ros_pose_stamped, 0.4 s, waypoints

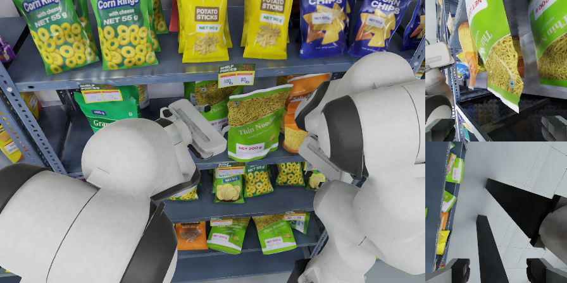R 251 -283 66, -33 31 -89, -92 -31 23, 51. L 359 21 255, 53 -85 -6, 85 52 10, 75. Camera -290 96 865, 67 -7 -74, -10 -99 0
right_pose: {position: {x: 0.2512, y: -0.2832, z: 0.0658}, orientation: {x: -0.775, y: 0.589, z: 0.229, w: 0.024}}
right_gripper: {position: 0.0511}
left_pose: {position: {x: 0.3594, y: 0.0212, z: 0.2547}, orientation: {x: 0.387, y: 0.619, z: -0.300, w: 0.614}}
left_gripper: {position: 0.0749}

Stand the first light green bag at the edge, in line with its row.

right_pose: {position: {x: 0.2512, y: -0.2832, z: 0.0657}, orientation: {x: -0.775, y: 0.589, z: 0.228, w: 0.024}}
right_gripper: {position: 0.0539}
left_pose: {position: {x: 0.3775, y: 0.0158, z: 0.2318}, orientation: {x: 0.348, y: 0.613, z: -0.326, w: 0.630}}
left_gripper: {position: 0.0759}
